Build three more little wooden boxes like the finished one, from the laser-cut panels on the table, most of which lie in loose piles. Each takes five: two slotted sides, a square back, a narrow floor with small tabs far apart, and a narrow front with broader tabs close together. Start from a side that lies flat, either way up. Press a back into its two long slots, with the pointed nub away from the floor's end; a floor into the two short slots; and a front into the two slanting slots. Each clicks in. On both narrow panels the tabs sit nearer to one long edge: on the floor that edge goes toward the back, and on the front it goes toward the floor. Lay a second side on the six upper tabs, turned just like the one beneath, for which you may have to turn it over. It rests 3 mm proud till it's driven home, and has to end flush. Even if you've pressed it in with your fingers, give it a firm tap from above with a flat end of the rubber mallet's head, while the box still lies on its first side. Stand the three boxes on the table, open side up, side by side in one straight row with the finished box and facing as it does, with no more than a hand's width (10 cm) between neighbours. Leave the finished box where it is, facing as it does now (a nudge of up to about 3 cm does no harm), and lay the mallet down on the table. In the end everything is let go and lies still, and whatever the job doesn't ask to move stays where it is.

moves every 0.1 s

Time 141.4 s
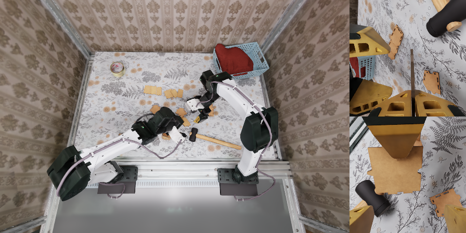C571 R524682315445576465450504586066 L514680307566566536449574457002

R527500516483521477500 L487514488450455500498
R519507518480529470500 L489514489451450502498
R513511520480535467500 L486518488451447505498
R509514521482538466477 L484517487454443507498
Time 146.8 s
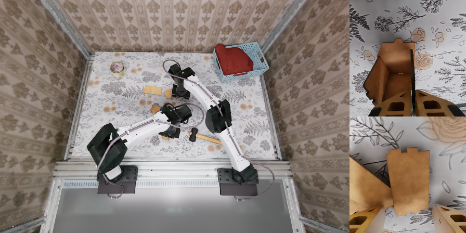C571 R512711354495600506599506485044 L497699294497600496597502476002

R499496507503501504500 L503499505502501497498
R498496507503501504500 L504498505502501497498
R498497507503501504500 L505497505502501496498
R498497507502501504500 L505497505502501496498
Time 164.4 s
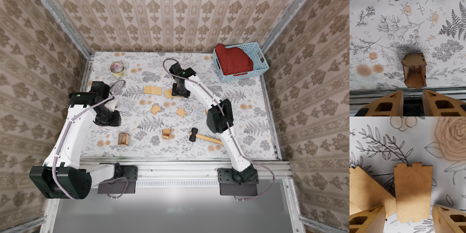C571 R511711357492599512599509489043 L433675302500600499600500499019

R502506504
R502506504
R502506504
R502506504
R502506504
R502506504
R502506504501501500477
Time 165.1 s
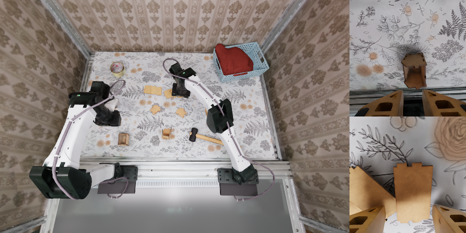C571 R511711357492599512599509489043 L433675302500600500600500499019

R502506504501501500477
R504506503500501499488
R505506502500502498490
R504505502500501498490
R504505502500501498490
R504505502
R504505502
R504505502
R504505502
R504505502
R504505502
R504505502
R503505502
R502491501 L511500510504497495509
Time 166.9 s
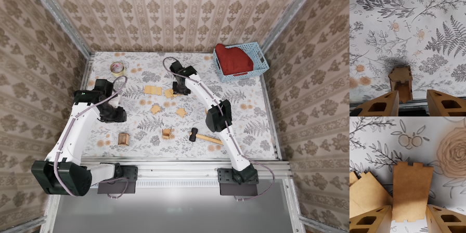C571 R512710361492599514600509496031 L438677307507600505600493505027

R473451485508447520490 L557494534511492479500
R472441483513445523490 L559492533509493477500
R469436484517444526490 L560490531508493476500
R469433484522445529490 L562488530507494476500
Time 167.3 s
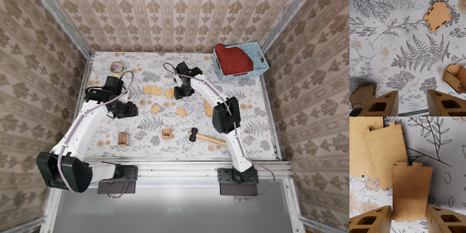C571 R512707353475597503587521545031 L455678316525596513596474510027

R469432483525445530490 L564484528506495475500
R472434479528446531490 L566482525505496475500
R473434478530446531490 L566479523504497474500
R476436474533447532490 L566478519503498475500
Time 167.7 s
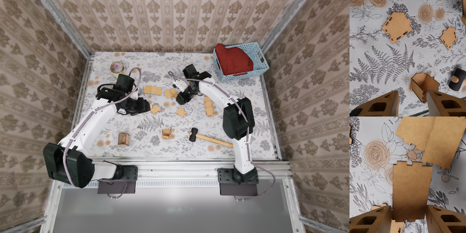C571 R512701345456590500554526580031 L471677321542590515589456513027

R478436472535448532490 L566477516503499475500
R481439467535452532490 L563478513502500476500
R483441465536455531490 L560478510501501477500
R485444466533460529490 L555480507500502480500
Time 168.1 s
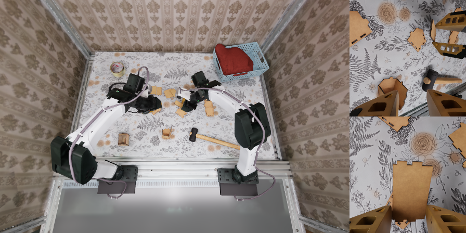C571 R514698335442582498518515597031 L484676323554582515581444514027

R486447468531465527490 L552481505500503482500
R487451474525473524490 L547482504500503484500
R489456475520478521490 L542483504501503485500
R487458484515484518490 L536486502501503488500
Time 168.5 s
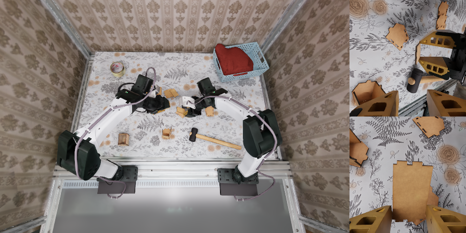C571 R516695326433574496494500600031 L495676323562577512576436515027

R485459491512488516490 L531489501501503490500
R483459495510490515490 L525489500501503492500
R484460495508492514490 L519489501502503493500
R485461494507492513490 L516487501502503493500
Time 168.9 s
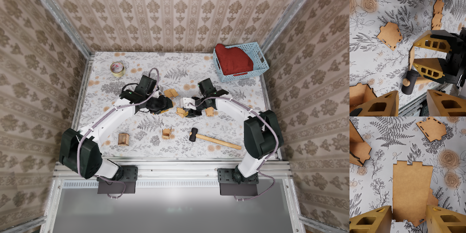C571 R516694325431572496489495599031 L499677323565575511574434515027

R485461494507493513490 L515487501502503493500
R486464494506493512490 L514488500502503494500
R488473494504495510490 L514488500502503494500
R492485495501496507490 L512489500502503495500
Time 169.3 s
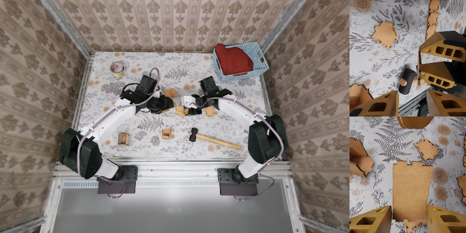C571 R514686325425566498486487598031 L501675323567573511572432514027

R495494496499498504490 L509491501501502496500
R498499498 L505493502
L502497501
hold
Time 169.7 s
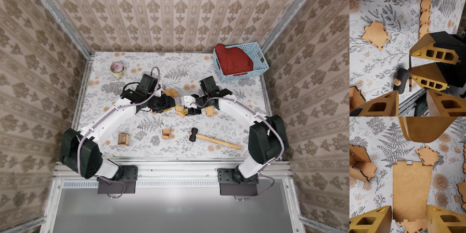C571 R513685324423564496485487598031 L503673323570571511570430512027

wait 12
L502503501
L505505503501499500500
L507507503
L508508504
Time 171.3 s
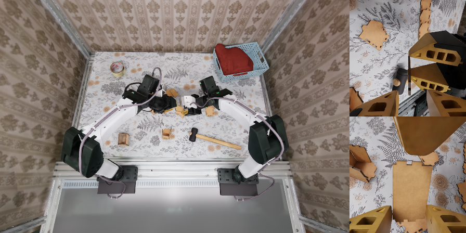C571 R513685324423564496485487598031 L505674323570571510570429513027

L505507504
L503509503
L502511503
L502512502
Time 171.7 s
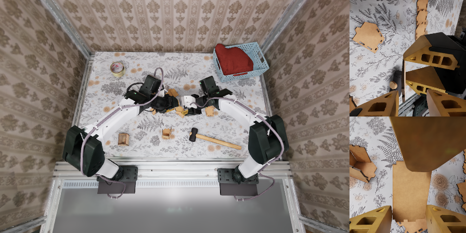C571 R513685324423564496485487598031 L507675324571570510569428512027

L501514501
L500515500
L498514500499499503500
L498514499499499503500
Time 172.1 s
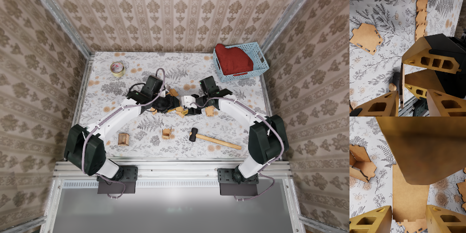C571 R513685325423564497485487598031 L508676324571570510569428512027

L497513499499499503500
L497510499
L496508500
L496509500
L496509500
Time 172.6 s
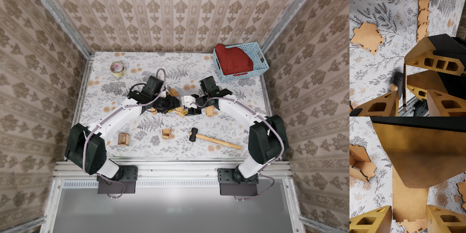C571 R513685325423564497485487598031 L508677324570570510569429512027

L496508499
L497507499
L498505499
hold
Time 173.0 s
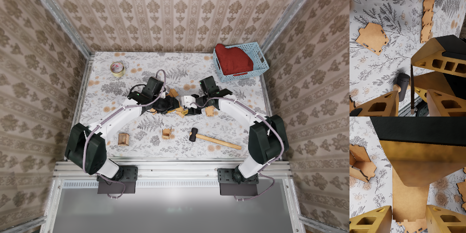C571 R513685325423564497485487598031 L507679324569571511570430513027

hold
hold
hold
hold
L500500500500500500472
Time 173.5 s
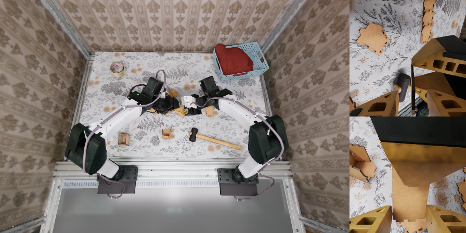C571 R513685325423564497485487598031 L507679324569571511570430513019

L500500500500500500472
L500500500500500500491
hold
hold
hold
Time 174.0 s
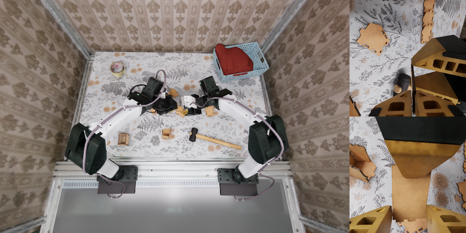C571 R513685325423564497485488598031 L507679324569572511570430512002

R500500500500500500516
R500500500500500500516
R500500500500500500511
hold
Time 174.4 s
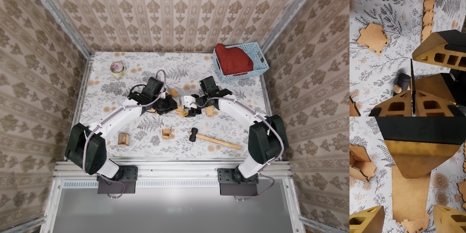C571 R513685325423564497485488598045 L507679324569572511570430512002

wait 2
R506498500
R512497501
R521494501 L474509502506510516499
R529492501 L448519505513521533498
R541494495490508493500 L434521516515530542498
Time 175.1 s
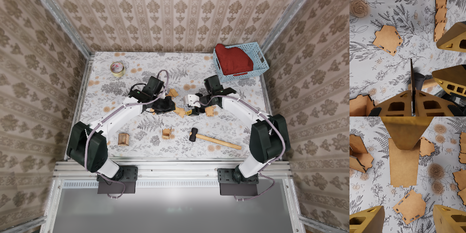C571 R519686327425566498488489599045 L502682325558581509581441501002

R548495489481517487500 L427517525515535546499
R553492485476526483500 L429515524510537543499
R556487485476532480500 L432513516505539541499
R557483483477536480500 L439511509500536536498
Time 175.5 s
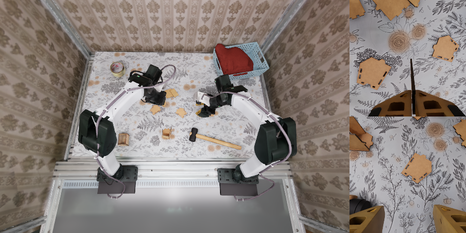C571 R535687326436577501513510599045 L486687336527596508592477467002

R557485479476538479500 L444508506497533531498
R557488475476540479500 L453509504496527525498
R557491471476541479500 L460510504495522520498
R557491466477542479500 L469511500495515514498
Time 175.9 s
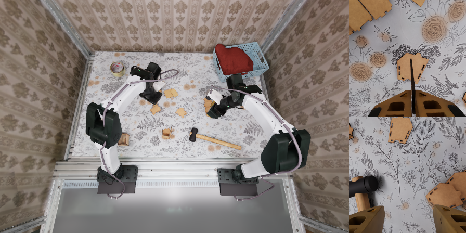C571 R551684323453588506552522583045 L476692339507600503583496445002

R557491462478542479500 L476510497494509510498
R557491457479543479500 L482507495495505507498
R557491454480544478500 L485507494496503505498
R555490453482543478500 L486506494496502504498
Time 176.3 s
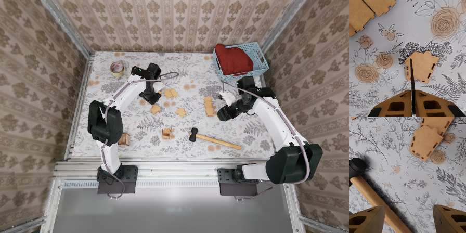C571 R567681315474596506585520550045 L474695339503600502580499440002

R553489452483543479500 L487506494496501504498
R548489453486538480500 L488505495496500504498
R543489455488535482500 L488505496497500503498
R534490460491527485500 L488505496497500503498
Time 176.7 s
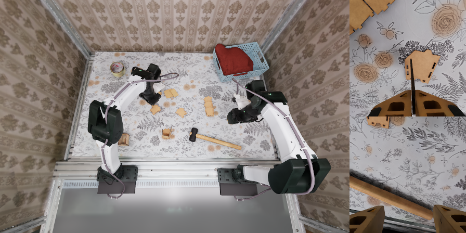C571 R579678307491600503599509514045 L473695339503600502580499440002

R527491466493521488500 L488504495497500503498
R518493473495513492500 L488503496497500503498
R512495478495507494500 L489502496497500503498
R508497481496504496500 L490502496497500503498
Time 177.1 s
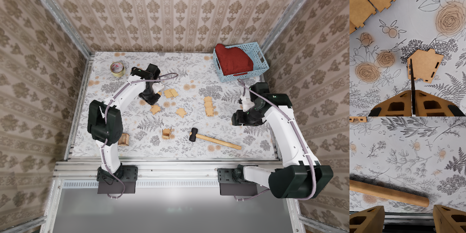C571 R583676303497600501600503501045 L472696339502600502580499440002

R507497483496502496500 L493502495497501502498
R506497484497502497500 L495502494497501502498
R506497484497501497500 L497501494497501501498
R505497486497501497500 L498501495
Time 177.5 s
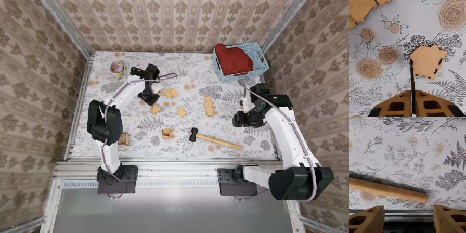C571 R584676301498600500600502499045 L471696339500600500580500440002

R503498491 L499501497
R502499495
hold
hold
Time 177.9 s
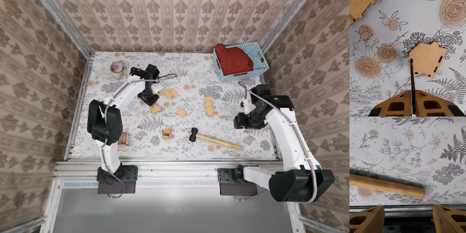C571 R585675299500600498600500499045 L470696338500600499580499440002

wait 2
L501501500
L502502500
L502504500500499500498
L503504500
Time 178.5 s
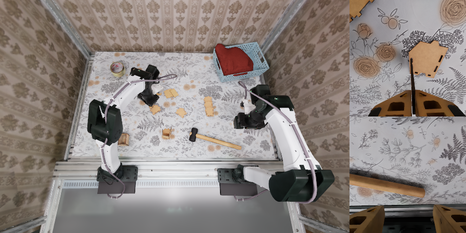C571 R585675299500600498600500499045 L470697337500600498580499440002

L503505501
L504505502
L505503503
L505501504
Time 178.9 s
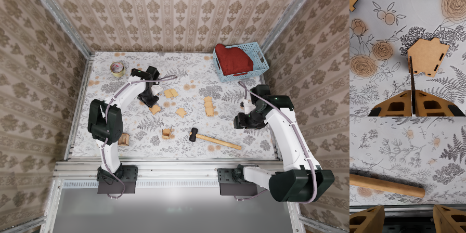C571 R585675299500600498600500499045 L470698336499600496580499440002

L506500505503499499498
L506500505503499499498
L506500505503499499498
L505500505503498499498
L504500505503498499498
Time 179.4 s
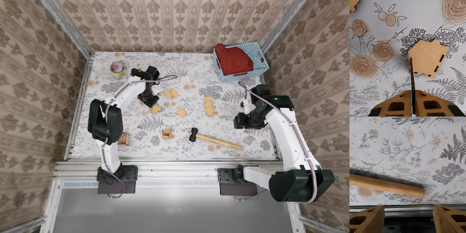C571 R585675299500600498600500499045 L470698337499600497580499441002

L503500504
L503500503
L503500503
L503500503
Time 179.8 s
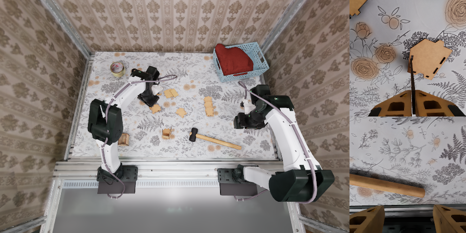C571 R585675299500600498600500499045 L470699338499600499581500442002

L502498501
L501498498
L500498497
L500497497
L500496498
L501496499499502500498
L501495500
L501494500
L501495500
L501496501
L501496501
L501497501
L501497501
L501497501
L501497501
L501497501
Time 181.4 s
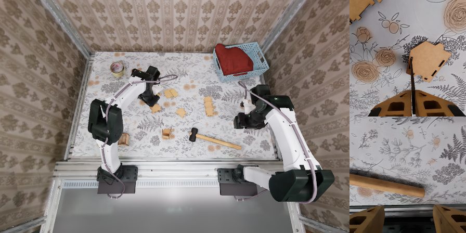C571 R585675299500600498600500499045 L471699338500600500581500441002

L501497501
hold
hold
L500502499
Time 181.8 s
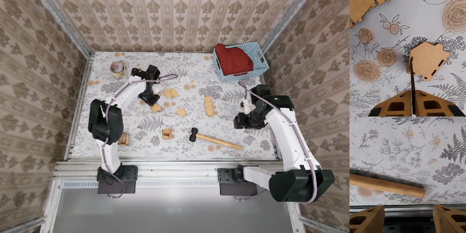C571 R585675299500600498600500499045 L471698339500600500580500441002

hold
hold
hold
hold
L501499501500502500498
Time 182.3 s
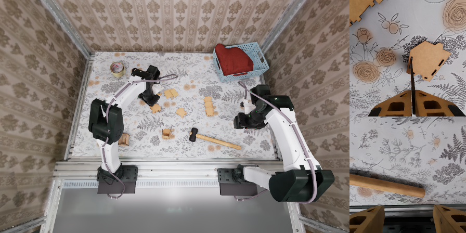C571 R585675299500600498600500499045 L471698339499600499580500440002

L501498501500505500498
L502498501500507500498
L501499500499507500498
L501500500499508500498
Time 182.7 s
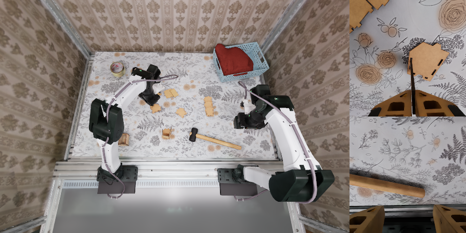C571 R585675299500600498600500499045 L471698339500600500576500436002

L501500500499508500498
L501500500500508500498
L501499500500508500498
L501499500500508500498
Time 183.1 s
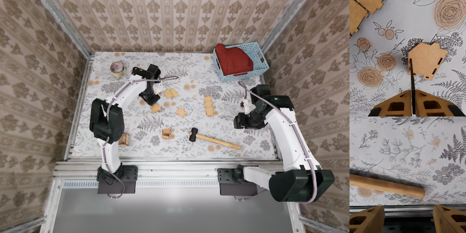C571 R585675299500600498600500499045 L471698340500600499571500430002

L501498501500508500498
L500500501500506500498
L500502500499504500498
L500504499
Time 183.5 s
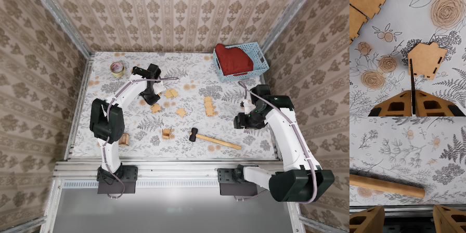C571 R585675299500600498600500499045 L472697340500600499567500426002

L500504499
L500503499
L500502500
L500502500
L500502500
L500502500
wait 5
L500502500
L501503500500499500498
L501504501
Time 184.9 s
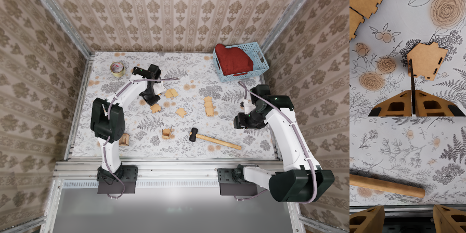C571 R585675299500600498600500499045 L472698340499600498566499425002

L501504501501498500498
L501504501
L501504501
L501504500
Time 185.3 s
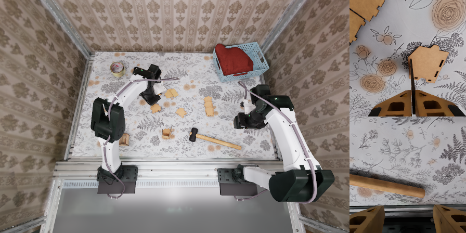C571 R585675299500600498600500499045 L472699340500600499566500425002

L500504499
L500505498
L500505498
L500505498
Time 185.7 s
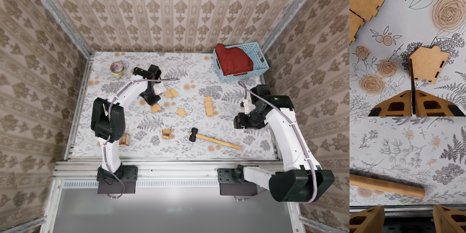C571 R585675299500600498600500499045 L472699340500600499567500425002

L500503499
L500503499
L500503499
L500504499
